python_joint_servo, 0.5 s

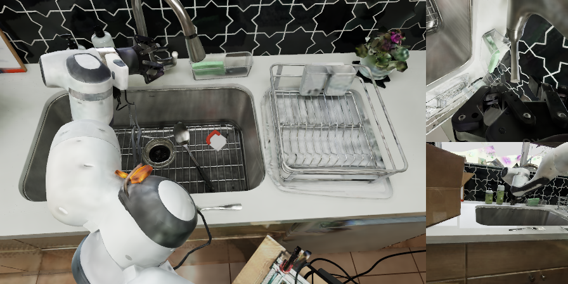R joints 10 56 -46 -64 -35 114 137, 693 -425 153, -18 -91 -37, 71 -38 59, 46. Camera 154 -13 741, 33 -40 -86, -76 -65 1
arm.servo_j([0.175, 0.971, -0.794, -1.110, -0.607, 1.982, 2.399])
arm.gripper.move(0.046)

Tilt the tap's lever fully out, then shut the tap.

arm.servo_j([0.145, 0.982, -0.790, -1.121, -0.616, 2.036, 2.404])
arm.gripper.move(0.045)
